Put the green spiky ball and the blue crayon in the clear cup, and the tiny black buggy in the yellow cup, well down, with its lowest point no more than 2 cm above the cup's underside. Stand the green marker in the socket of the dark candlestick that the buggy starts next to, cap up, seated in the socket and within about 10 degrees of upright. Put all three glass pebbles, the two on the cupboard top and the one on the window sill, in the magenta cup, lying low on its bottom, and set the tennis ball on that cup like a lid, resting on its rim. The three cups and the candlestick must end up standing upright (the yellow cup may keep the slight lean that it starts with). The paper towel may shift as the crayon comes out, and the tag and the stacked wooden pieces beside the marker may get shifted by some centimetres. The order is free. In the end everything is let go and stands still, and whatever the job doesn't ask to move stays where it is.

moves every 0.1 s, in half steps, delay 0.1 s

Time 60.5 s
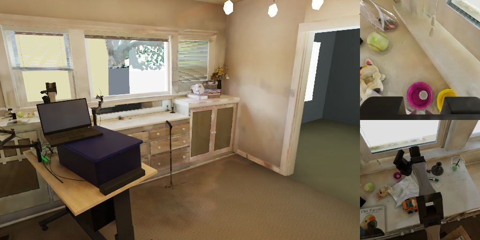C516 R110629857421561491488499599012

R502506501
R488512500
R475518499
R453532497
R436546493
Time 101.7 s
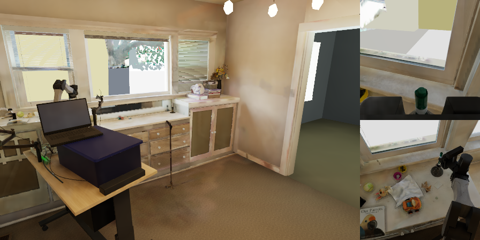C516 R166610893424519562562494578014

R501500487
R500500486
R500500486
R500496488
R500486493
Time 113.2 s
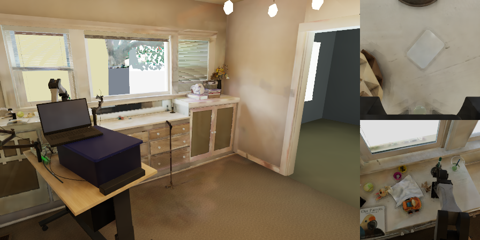C516 R179649840491597523596502529038

R500504500
R499510502
R500512500
R501510498500500500472
R502508497498500499472
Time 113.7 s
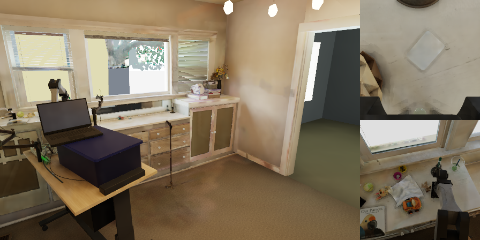C516 R179649841491597524596502529031

R503508495498500499486
R503508495498500499494
R503508495498500499494
R503508495498500499494
R503508495498500499504
R503508495
R503508495
R503508495
R503508495
R503508495
R503508495
R501508494
R503494495
R503480495
R501442498
R501404503
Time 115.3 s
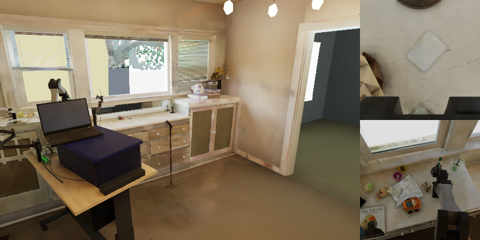C516 R179649839491597521596503529017

R474368531512494503500
R450346551525490506500
R401358554531480507500
R365378551533472511500
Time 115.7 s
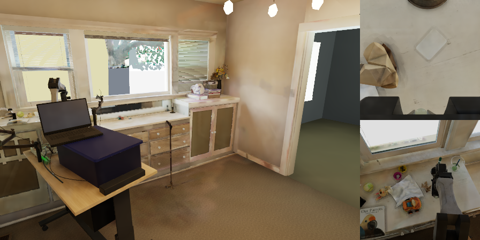C516 R175636839491598516594503533017

R343400544530468512500
R342420539524468510500
R346444536518470509500
R347454535516470508500
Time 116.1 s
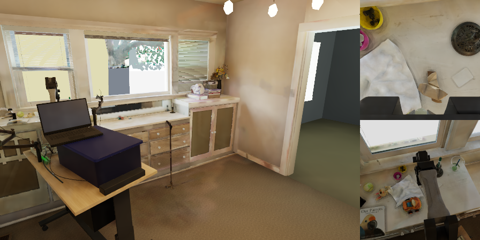C516 R149621845481594528585502552017

R344460535517470511500
R341462536519468512500
R358494532516472512500
R372528529514476511500
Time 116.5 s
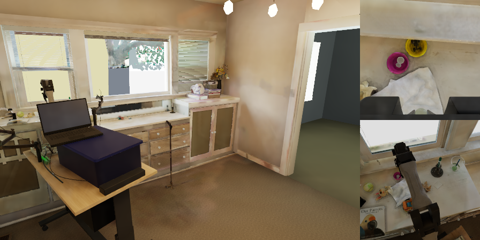C516 R122618850471591530575501567017

R411554522509484505500
R436562519505490503500
R464542513505496503500
R475520513507498504500
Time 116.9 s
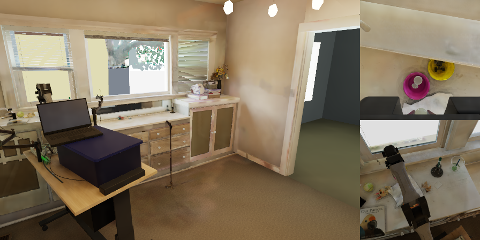C516 R107629853467589530569501573017

R490502505
R496498500
R498496499
R498496499
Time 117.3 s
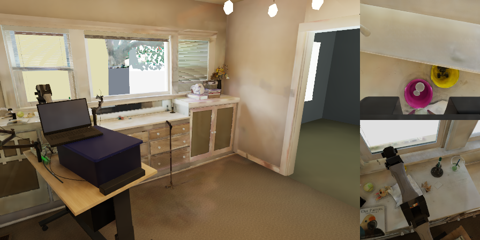C516 R105632854466588532568501573017

R497492501
R497490501
R497490501
R497490501
R497492501
R499492502
R499492502
R499492502
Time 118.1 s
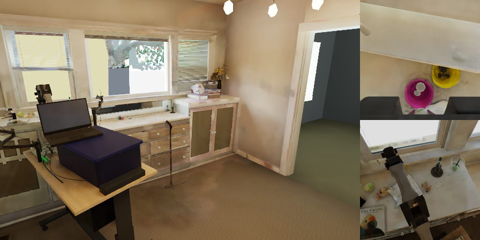C516 R105632853465588532568501573017

R499492502
R499492502
R499492502
R499492502
R499492502
R499492502
R499492502
R499494502
R500496500
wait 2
R493508507
R483518516
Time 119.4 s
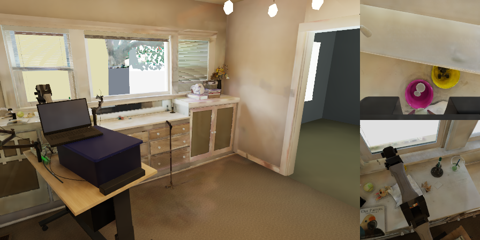C516 R105631854465588532568500573017

R478542520
R482580514495500497500
R492598505491500492500
R500594500491500492500
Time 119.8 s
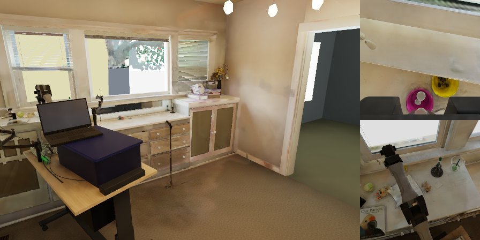C516 R101631857462586535568500573017

R503572495493500493500
R508560491491500492500
R508548491493500493500
R507544493493500493500
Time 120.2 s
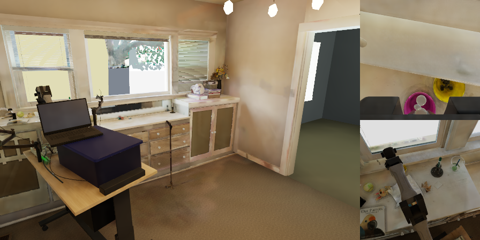C516 R101636857463586534568500573017

R507544493493500493500
R507544493493500493500
R507542493493500493500
R506538494493500496500
R503526495
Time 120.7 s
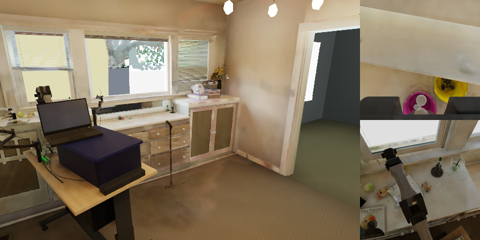C516 R101639857464588533568500573017

R500508500
R499496502
R498494503
R499494502
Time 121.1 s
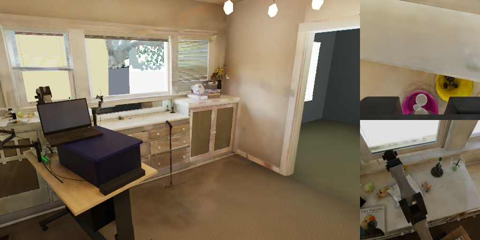C516 R102642856466589531568501573017

R500494500
R499494502
R502494501
R499494502
R500494500
R499492502
R499492502
R499494502
R499494502
R499494502
R499492502
R499494502
R499494502500500500514
R499494502500500500511
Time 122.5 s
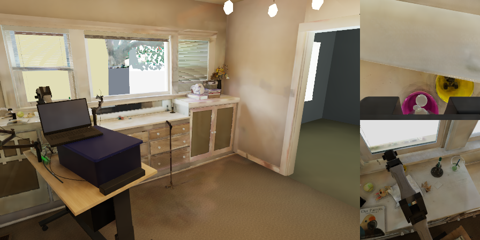C516 R102642856466589531568501573018

R498494503502500501507
hold
hold
hold
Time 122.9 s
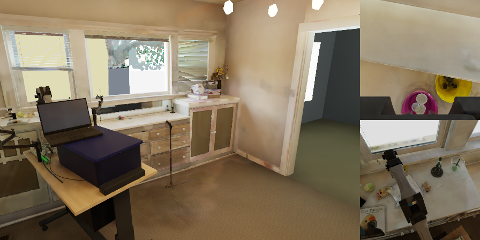C516 R102641856465588532568501573026

hold
hold
R500490500
R500478500
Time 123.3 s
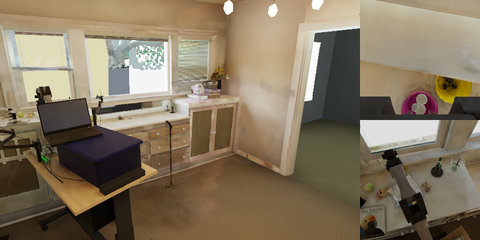C516 R102641857465588532568500573026

R488444493503496502505
R475424487506490506505
R441440447506472506517
R409462408507454507514
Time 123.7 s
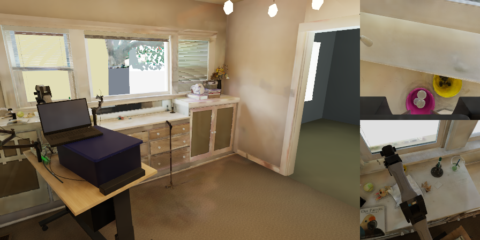C516 R101630856463587533567500574035

R390482373505442508520
R386472357505436510513
R399454367508440514517
R410446383508448517509
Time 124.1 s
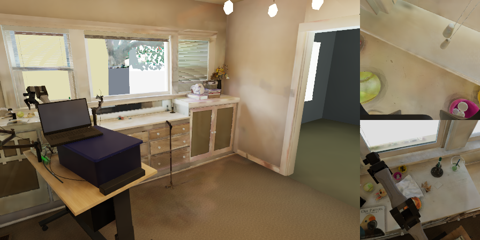C516 R083632838453585523544500590063

R432460408508460514509
R446482424505472510500
R470496446501482506500
R485498463499490502500
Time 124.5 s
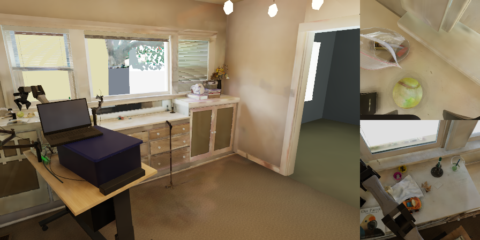C516 R070630824443581515526500597072

R495488478501494503500
R498484487
R503484488
R503480488
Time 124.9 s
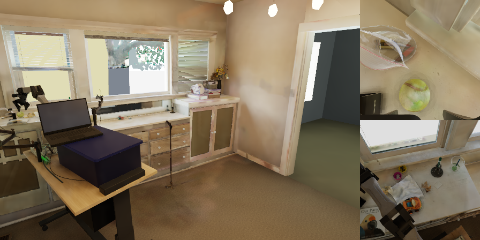C516 R068632821443581514524500597072

R500476488
R500476488
R500474488
R499476490
